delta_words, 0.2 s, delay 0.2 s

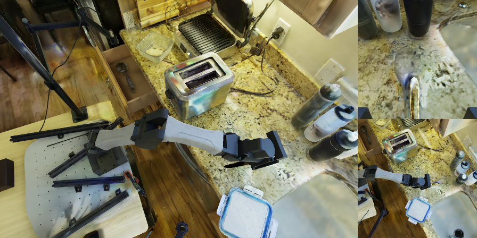R 324 763 217, 81 58 12, 15 0 -99, 38. Camera 826, 0 89 46, 100 0 0

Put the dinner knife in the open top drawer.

R right 8 down 45 away 4 cw 1 tipleft 4 open 1
